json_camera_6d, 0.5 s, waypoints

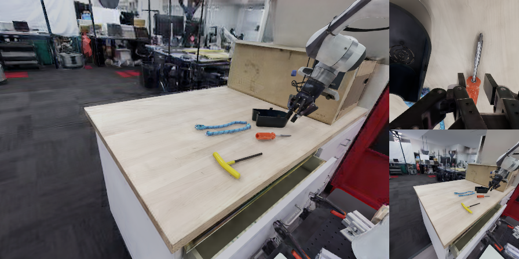R 419 -51 820, -47 83 31, 31 48 -82, 30. Camera 397, 9 -87 -48
{"arm": {"position": [0.419, -0.051, 0.820], "rotation": [0.829, 0.291, 0.477, 0.306, 0.478, -0.824], "gripper": 0.030}}

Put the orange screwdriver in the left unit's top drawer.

{"arm": {"position": [0.405, 0.004, 0.824], "rotation": [0.823, 0.288, 0.490, 0.322, 0.474, -0.819], "gripper": 0.030}}
